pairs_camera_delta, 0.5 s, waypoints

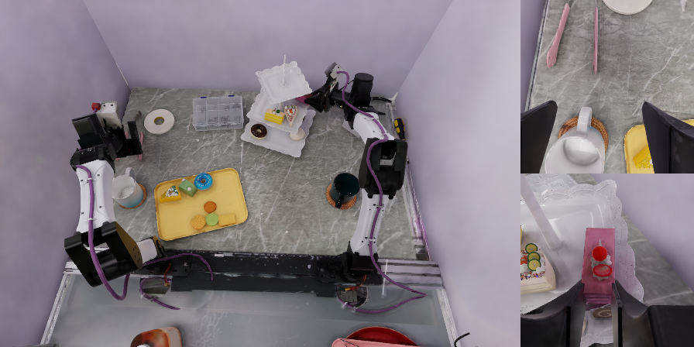R 176 -273 1044, -84 -38 37, 52 -75 40, 24. L -427 -90 919, -11 -38 92, 99 -11 7, 82. Camera 972, 1 -46 -89

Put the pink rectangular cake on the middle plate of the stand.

R: position x=-6 y=+1 z=+5 rotation rx=+0.0 ry=-0.5 rz=-0.9 grip=+18 | L: position x=+0 y=+0 z=+0 rotation rx=+0.0 ry=+0.1 rz=+0.0
